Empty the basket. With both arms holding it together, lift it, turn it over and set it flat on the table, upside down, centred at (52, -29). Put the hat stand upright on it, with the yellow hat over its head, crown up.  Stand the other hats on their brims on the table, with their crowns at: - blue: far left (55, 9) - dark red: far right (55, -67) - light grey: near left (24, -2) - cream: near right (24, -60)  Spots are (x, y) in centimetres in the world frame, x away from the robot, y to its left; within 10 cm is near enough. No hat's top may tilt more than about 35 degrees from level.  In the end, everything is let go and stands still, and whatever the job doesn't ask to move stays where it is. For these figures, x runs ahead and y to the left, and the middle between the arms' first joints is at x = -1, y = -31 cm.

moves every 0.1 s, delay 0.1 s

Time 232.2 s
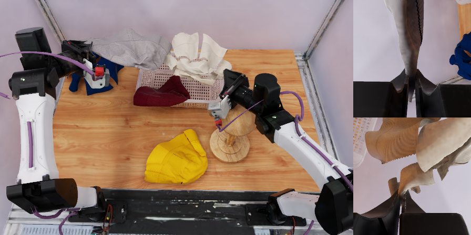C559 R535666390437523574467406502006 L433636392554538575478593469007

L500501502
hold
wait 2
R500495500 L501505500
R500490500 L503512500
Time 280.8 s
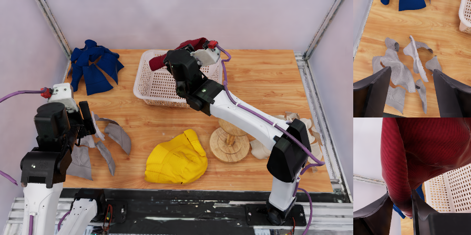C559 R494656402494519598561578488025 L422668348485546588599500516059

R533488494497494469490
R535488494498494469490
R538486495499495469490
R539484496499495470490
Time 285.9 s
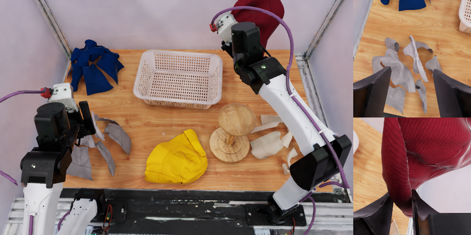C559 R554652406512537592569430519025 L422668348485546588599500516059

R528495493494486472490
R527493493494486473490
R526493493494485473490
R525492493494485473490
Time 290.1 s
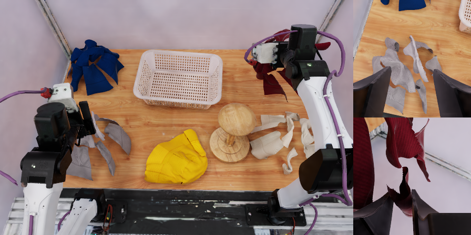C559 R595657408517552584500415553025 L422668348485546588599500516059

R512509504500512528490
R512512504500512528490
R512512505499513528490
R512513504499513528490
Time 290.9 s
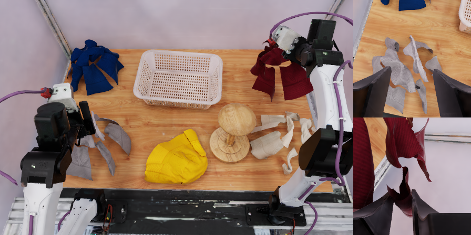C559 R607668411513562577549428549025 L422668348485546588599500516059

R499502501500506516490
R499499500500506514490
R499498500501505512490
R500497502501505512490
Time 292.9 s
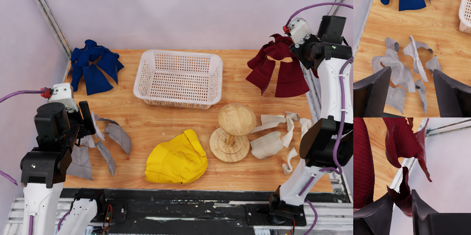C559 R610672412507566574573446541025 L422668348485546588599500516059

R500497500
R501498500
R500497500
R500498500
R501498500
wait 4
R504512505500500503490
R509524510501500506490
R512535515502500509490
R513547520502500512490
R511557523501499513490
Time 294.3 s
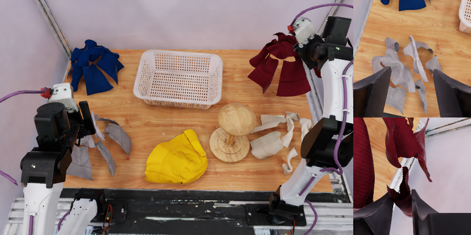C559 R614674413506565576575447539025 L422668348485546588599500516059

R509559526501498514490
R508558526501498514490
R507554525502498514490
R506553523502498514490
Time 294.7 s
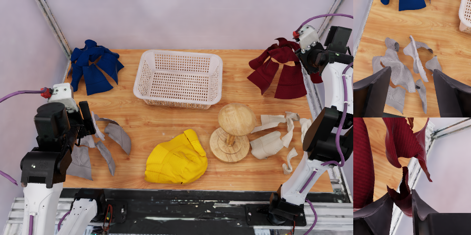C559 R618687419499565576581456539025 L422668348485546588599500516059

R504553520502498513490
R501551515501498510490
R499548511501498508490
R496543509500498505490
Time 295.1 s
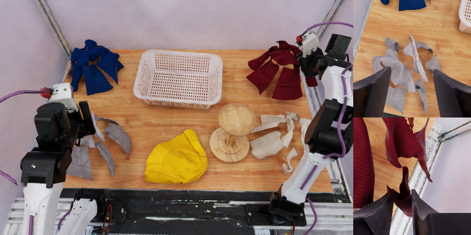C559 R621698423494563577585462538025 L422668348485546588599500516059

R496538507500499504490
R497535505500499503490
R496535503499499503490
R496534502499499503490
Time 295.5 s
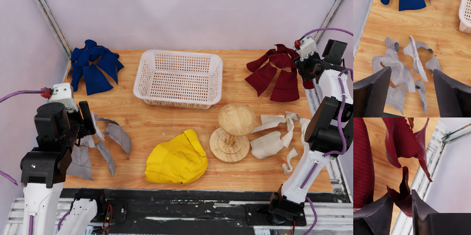C559 R622704425492562578585463538025 L422668348485546588599500516059

R496533502498499503490
R495533501498499504490
R495532500498499504490
R494533499498499504490
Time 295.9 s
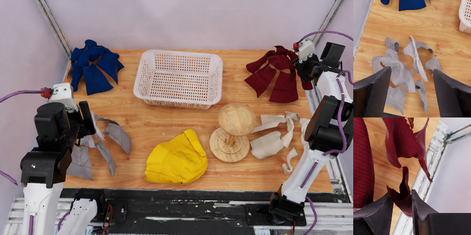C559 R622707426493561579585462537025 L422668348485546588599500516059

R495531498497499503490
R495528499497499503490
R495525498497499503490
R495525498497499503490
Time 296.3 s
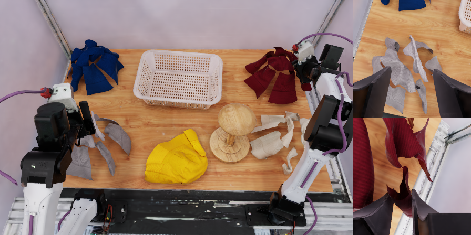C559 R622709426492561579585462537025 L422668348485546588599500516059

R495525498497499503490
R495525498497499503490
R495523497497499503490
R495518497497499503490
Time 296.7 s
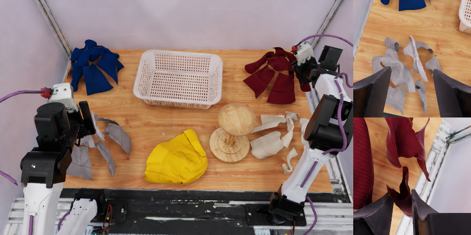C559 R622711426492561579585463537025 L422668348485546588599500516059

R496511497498499502490
R496507497
R498505497
R499505497
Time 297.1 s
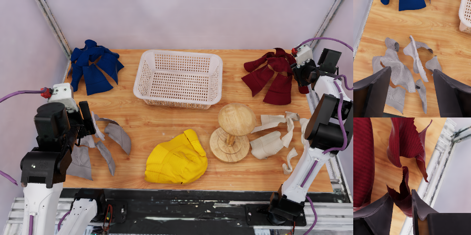C559 R621714426490561579586465538025 L422668348485546588599500516059

R500504497
R500504497
R500504497
R500504497
R500504497
R500504497
R500504497
R500504497
R500504497
R500504497498501500523
R500504497498501500523
R500503497498501500522
hold
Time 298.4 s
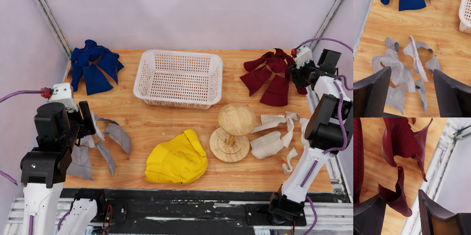C559 R621715425491562578586466538045 L422668348485546588599500516059

R500498502
R500498502
R500498502
R500491495
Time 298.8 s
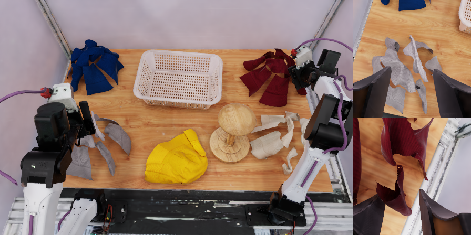C559 R622715425491563577586466538046 L422668348485546588599500516059

R501485488
R502478482
R504466479
R505438488507499498500
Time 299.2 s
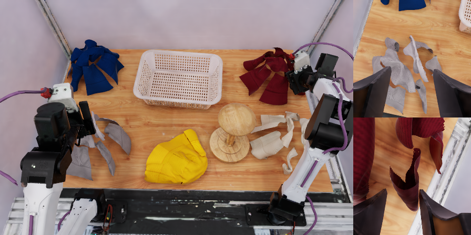C559 R620721420489568572587472540046 L422668348485546588599500516059

R507418494511499496500
R507424501512498496500
R506427506512498496500
R505425507512498496500
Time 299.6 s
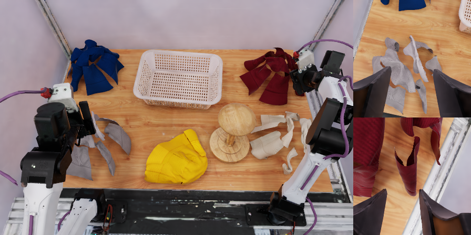C559 R620713415490570571587473540046 L422668348485546588599500516059

R504419505511498497500
R505424506512498497500
R504425505512498496500
R501424501512498497500
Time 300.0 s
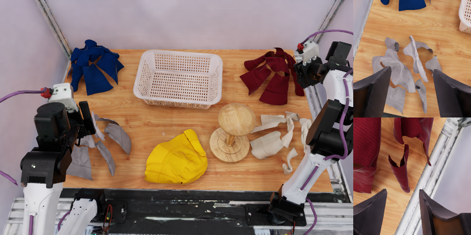C559 R621704416490570571587472540046 L422668348485546588599500516059

R497418500511498497500
R498424502512498496500
R497426501512498496500
R488433499514492495500
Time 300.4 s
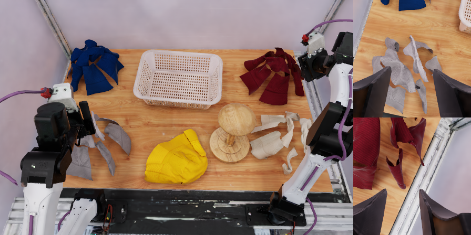C559 R621693415490569571587472540046 L422668348485546588599500516059

R480433498516486493500
R468433499520480490500 L504502510499507504500
R457432500523475488500 L508504520499513508500
R448438500524473487500 L511506530499520512500
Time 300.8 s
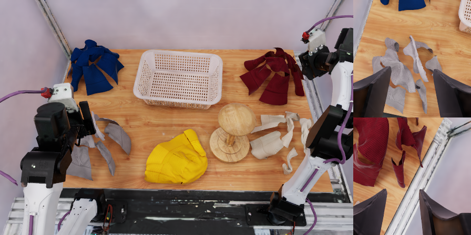C559 R617687414486568572583468546046 L422668349486546588599501515059

R446443502525472487500 L513508537499524515500
R449447505527473487496 L514509539500526516500
R451448506528474487500 L515508539502527517500
R452449507530474487495 L515506538504528517495
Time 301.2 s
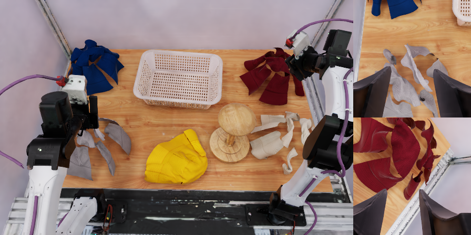C559 R602683412473562573567458561045 L425670358497548588599513496059

R452449508531475488500 L515505537505527517495
R465450509528481490500 L512501527505521512500
R469453510527482491500 L512501525506520511500
R472455510526483492500 L510501523506518510500
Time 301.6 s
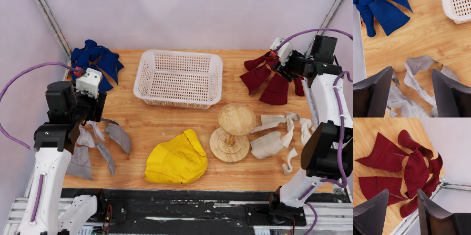C559 R589681412462555575550444566041 L428673368511548587592527473055

R471458508524482492500 L510501522506518510500
R476458506522485494500 L508502517504514508500
R479456506521487495500 L508503514504512507500
R482459505520488496500 L507501512504511506500
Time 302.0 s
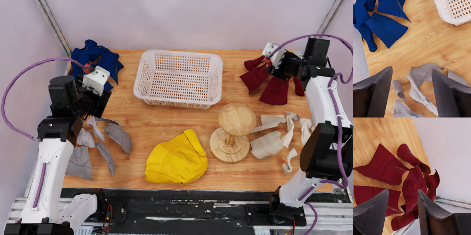C559 R584682413456551574540438567041 L430674373518547586586535463055

R481460504519489496500 L506501512504510505500
R481460504519489496500 L506503511503510504500
R481461504518489496500 L505503510503509504500
R483461503518490497500 L506502510503509504500
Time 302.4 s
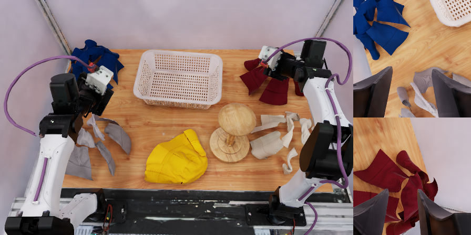C559 R580683414452550573534434567041 L431674376522546586582539458055

R484461503518490497500 L506503510503509504500
R485462503517491497500 L505503508503507503500
R488461503516492498500 L504502506502506502500
R490460503516494499500 L503501503502504501500
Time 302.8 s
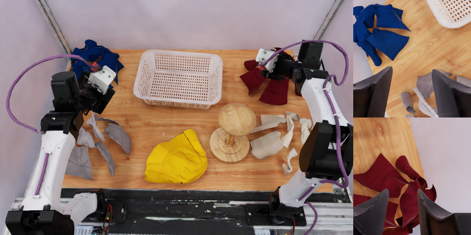C559 R578683414449548572529431567041 L432675379525545585578543454055

R492461502515495499500 L503502502501503501500
R493462502514495499500 L502502501
R493461502514495499500 L502503501
R493463502513496500500 L502503501
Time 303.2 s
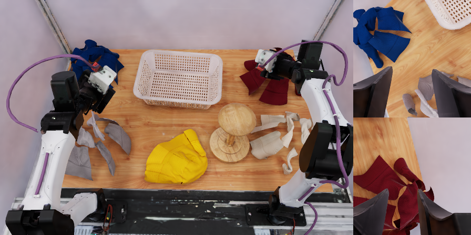C559 R577681414448546572527429565041 L432674379526545586577544454055

R495469502510497500500 L502503500
R497481502506499500500 L501502500
R499493502
R501499503
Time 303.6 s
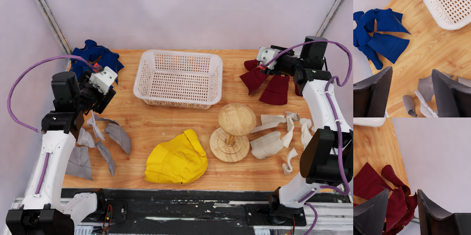C559 R575673414446539574525423559041 L432675379528544585576544452055

R502500502
R502500502
R502502502
R502504501
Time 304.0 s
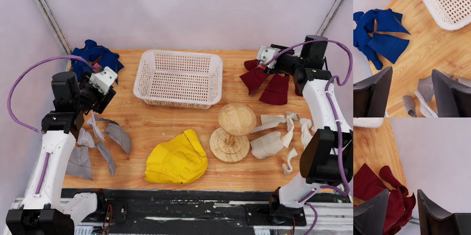C559 R575672415445538575525422558041 L432675379528544585576544452055

R502506501
R502506501
R502506501
R502506501
R502506501
R489511503502494497500 L503503510502507504494
R476516504506488495500 L507505520504513508494
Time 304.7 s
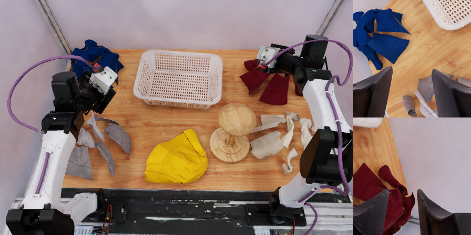C559 R575672415446538575525422557041 L432675379528544585576544452055

R465521506511482493500 L510506529507519511494
R458524506514478492500 L513504533510522513500
R457526505516476492500 L514497534514524514500
R457524505517476492500 L515492535516525514500
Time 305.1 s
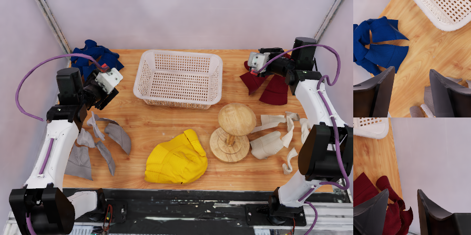C559 R565677418437536569510416553041 L435681388538547580561552441049

R458522504519475493500 L515489536518526514500
R458520502520475494500 L515486537519526513500
R462523501521476495500 L515481539522526513495
R466527499522476497500 L516478539523526512495
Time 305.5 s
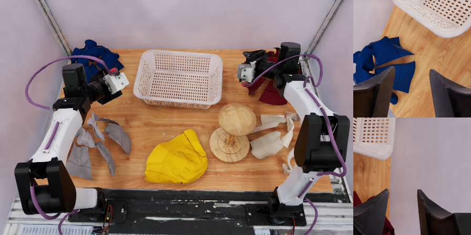C559 R555683420427532561496409542041 L437686396549545575543562434048

R474534497523477500500 L516479538524525512495
R481540496523477503500 L516480537523525511500
R487529494518482504500 L513479527519519508500
R493528493518484505495 L512480527519518508500
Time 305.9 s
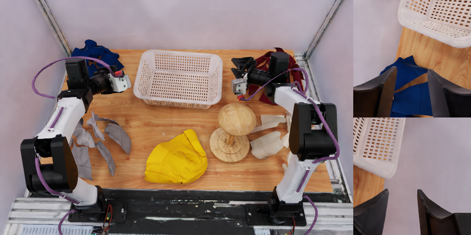C559 R548695422417523550489404525041 L441687407560540569522575438043

R497525491518485506495 L513481527520519508500
R499518491515488505500 L511481523517516506500
R502531490511489504500 L511486525518517506500
R502534489509489504500 L512487525519518507500
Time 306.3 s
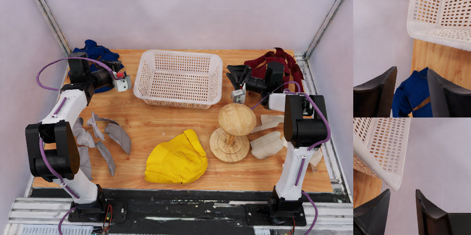C559 R545704422410513542491401511037 L443687414568536564507584446043

R501525489508491504500 L510483522517515505500
R502519489504493503500 L510486523518516506495
R503505490502496502500 L511488522519517506495
R503497491502497502500 L512490525522520506495
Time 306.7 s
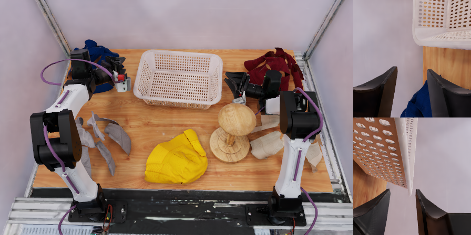C559 R545711422407508537493400504037 L446688421574532559496590456040

R504500492 L511495524523521506500
R504502492 L510508519523521501500
R504504493497499501500 L509516516523521496500
R503505494497500501500 L508511510518517495500
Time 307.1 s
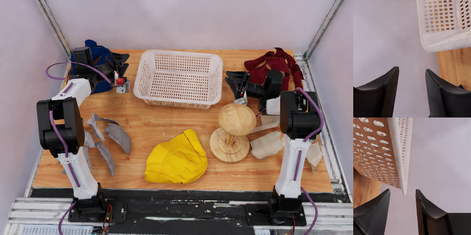C559 R545710421407506535494400500037 L448693429582526551486596474038

R502505496 L506513505516516494500
R502504497 L505508500515514494500
R502503498 L505507499515513494500
R502503499 L503508498510510495500
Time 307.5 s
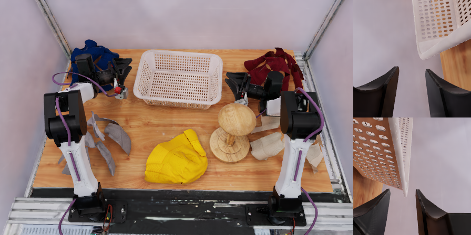C559 R545710420406505535495400502037 L448701431589515542488599489038

R501503500 L503510497506508496500
R501503500 L503509496503507496500
R501502500 L503510496501506496500
R501502501 L502513497498505497500
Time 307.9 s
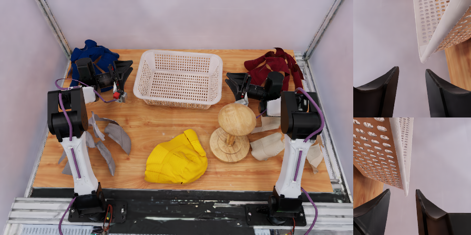C559 R545710420406506535495400502037 L449704432592509537490600500038

R500502501 L501513497497504497500
L501512497497503497500
L501511498498503497500
L501512498497503497500
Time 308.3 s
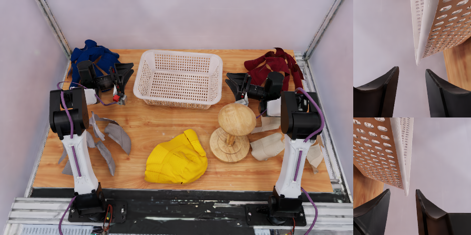C559 R545710420406506535495400502037 L449707431594507535492600502038

L501511498496503497500
L500508498495502498500
L500505498495502498500
L499503499495501498500
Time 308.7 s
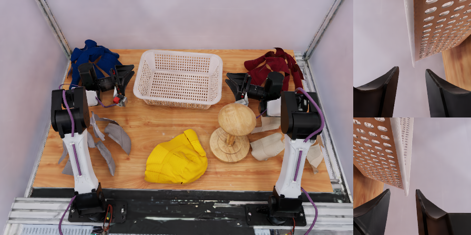C559 R545710420406506535495400502037 L449710431594505533493600503038

L500503499495501498500
L500503499495501499500
L500504499495501499500
L500504500496500499500
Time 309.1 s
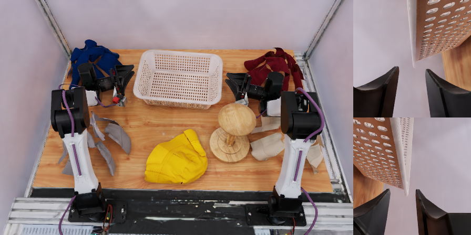C559 R545710420406506535495400502037 L449710431594505532494600502038

hold
hold
hold
hold
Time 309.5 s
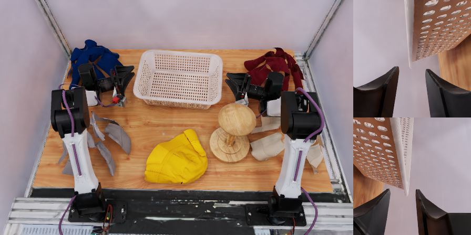C559 R545710420406506535495400502037 L449711431595506532495600499038

hold
R494501500 L505498500
R489502501 L509498500
R486502501 L512497499
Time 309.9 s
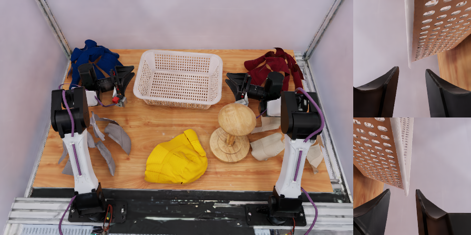C559 R546710420407506535495400502037 L449711431595505532495600498038

R489501502 L510498500
R486501501 L511499499501499501495
R485500501 L513501499500499501495
R484497501 L515501498
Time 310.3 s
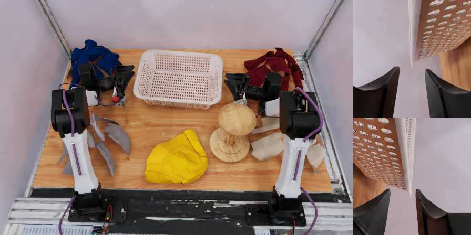C559 R544712420407506536495400504037 L450710431595505532495600499035

R484493502 L516501498
R483490502503499500500 L515500498
R486488503503499500500 L512499498
R489488503504499500500 L509499498
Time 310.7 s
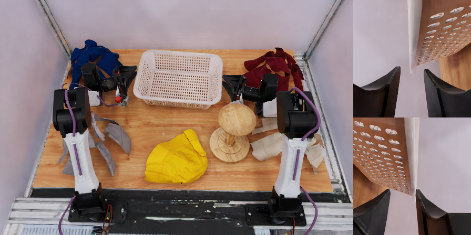C559 R542714420407507536494400506037 L453710431595505532495600498033

R491488503504499500500 L507499498
R493488503504499500500 L506499498
R493487503504499500500 L506498499
R492487502504499500464 L506498499501499501467
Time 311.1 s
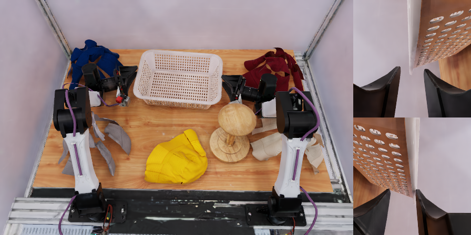C559 R541714420407508536494400506037 L453711431595505532495600498033

R493488502504499500464 L506497499501499501467
R494491502501499500477 L504495499502500500479
R495502500496499500500 L503500499
R496501500497499500500 L504499499
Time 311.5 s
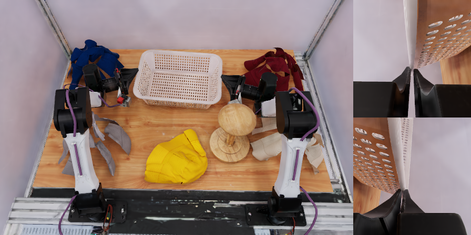C559 R540711421407505536494400500005 L454710431594505533494600500004

R496501500 L504499499
R496501499 L504499499
R497501499 L504499499
R497501498 L504499499
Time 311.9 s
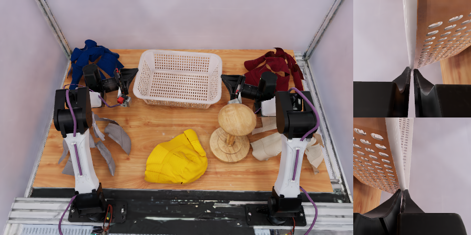C559 R540711421407505536494400501005 L453710431594505534494600500004

R497501498 L504499498
R497501498 L504499498
R497501498 L504499498
R497501498 L503499498
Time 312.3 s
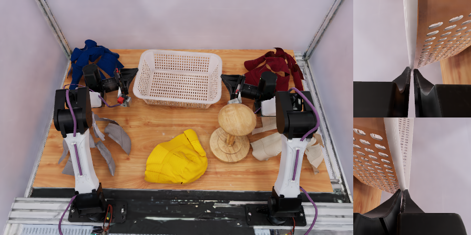C559 R540711421407506536494400501005 L453710431594505534494600500004

R498501498 L503499498
R498501498 L503499498
R498501498 L503499498
R498501498 L503499498
R498501498 L503499498
R498501499 L503499498
R498501499 L503499498
R498501499 L503499498
R498501499 L503499498
R498501499 L503499498
R498501499499500500514 L503499498500501500514
R498501499499500500512 L503499498500501500512
R499501499499500500510 L502499498500501500510
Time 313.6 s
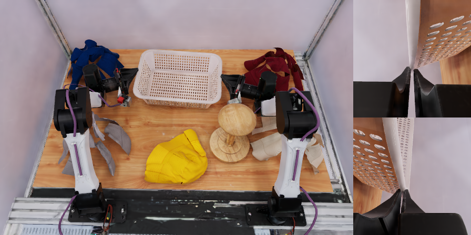C559 R539711421407507536494400503011 L455711430594505533495600498010

R507496502 L492499502
R506496501 L492499501
R506496501 L492499501
R504496501 L495498501
R501496501 L497498501
R501496501 L497499501
R501496501 L497498501
R501496501502500500484 L497499501502499501485
